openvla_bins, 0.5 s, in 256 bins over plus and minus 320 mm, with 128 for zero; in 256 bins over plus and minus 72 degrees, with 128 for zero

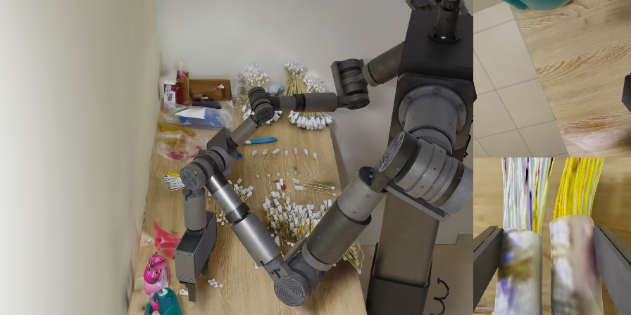R -122 57 2176, -68 63 37, -8 -57 82, 46. L -87 289 1629, 1 83 56, 29 -54 79, 80. Camera 1361, 0 -82 -58

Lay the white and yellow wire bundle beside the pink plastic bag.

126 153 99 129 129 129 108 128 128 128 128 128 128 255
